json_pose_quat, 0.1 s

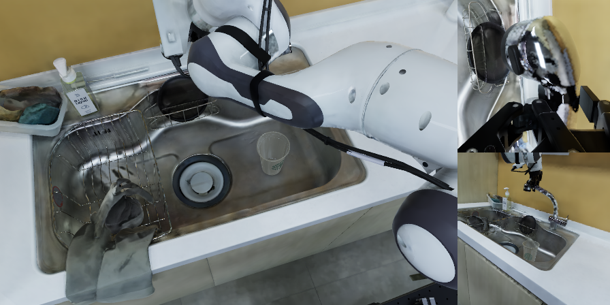R 842 243 236, 59 14 -79, 81 -8 59, 41. Camera 220 354 816, 44 -15 -89, -31 -95 0
{"arm": {"position": [0.842, 0.243, 0.236], "rotation": [0.163, 0.681, 0.657, 0.278], "gripper": 0.041}}

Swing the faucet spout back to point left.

{"arm": {"position": [0.880, 0.246, 0.239], "rotation": [0.152, 0.712, 0.611, 0.310]}}
